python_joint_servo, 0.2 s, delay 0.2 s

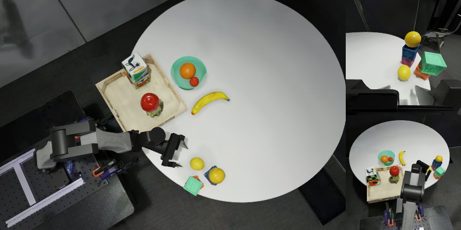R joints -18 127 60 40 29 11, 466 -227 49, 60 -70 -40, -75 -67 4, 74. Camera 394 -290 1123, 11 21 -97, 87 -49 -1
arm.servo_j([-0.309, 2.215, 1.050, 0.694, 0.501, 0.193])
arm.gripper.move(0.074)

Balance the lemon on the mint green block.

arm.servo_j([-0.318, 2.212, 1.059, 0.690, 0.506, 0.191])
